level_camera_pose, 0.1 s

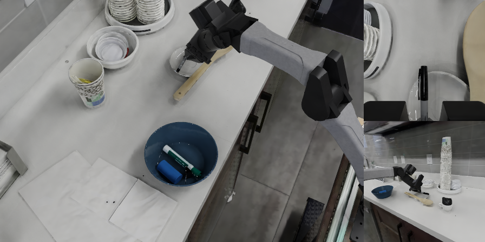R 16 847 796, -30 74 60, 75 57 -33, 7. Camera 895, 0 83 56, 100 0 0
R504712449470574560575557467007

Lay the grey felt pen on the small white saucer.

R505714449471575560577555468000
